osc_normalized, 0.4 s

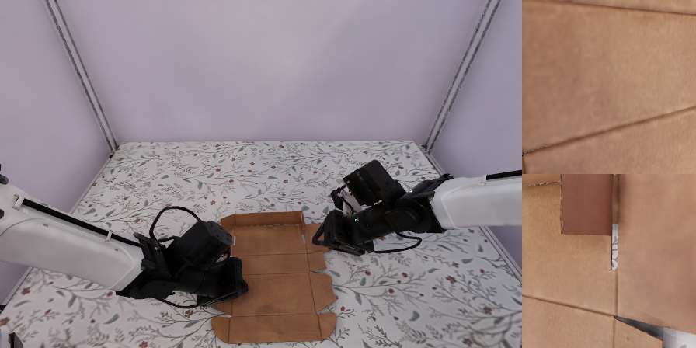R 283 -119 66, 28 50 -82, 7 -86 -50, 44. L 203 59 15, 27 -56 -78, 2 -81 58, 0. Camera -91 8 578, 77 2 -64, 2 -100 -2

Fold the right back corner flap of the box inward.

[-0.009, -0.006, -0.067, -0.015, 0.009, 0.000, 0.07, 0.000, 0.000, 0.000, 0.000, 0.000, 0.000, 1.00]
